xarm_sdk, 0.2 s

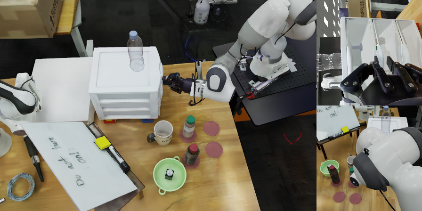R 613 2 208, 71 -67 -22, -17 14 -98, 26. Camera 888 728 1255, -16 -49 -86, -95 32 0
arm.set_servo_cartesian([613.2, 1.7, 208.2, -102.4, -0.7, -132.9])
arm.set_gripper_position(260)

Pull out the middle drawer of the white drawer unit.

arm.set_servo_cartesian([617.8, 2.0, 205.7, -102.1, -0.1, -132.9])
arm.set_gripper_position(0)
